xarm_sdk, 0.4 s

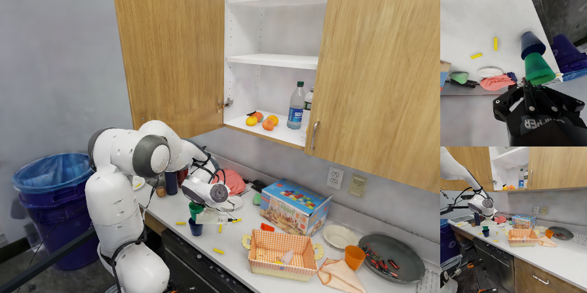R 399 322 175, 19 71 -68, -91 39 16, 3. Camera -51 -567 938, 47 78 -42, 86 -52 0
arm.set_servo_cartesian([399.1, 321.9, 174.8, 167.1, 45.7, -122.5])
arm.set_gripper_position(25)

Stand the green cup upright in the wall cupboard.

arm.set_servo_cartesian([392.2, 318.1, 202.3, 167.1, 45.1, -121.7])
arm.set_gripper_position(0)
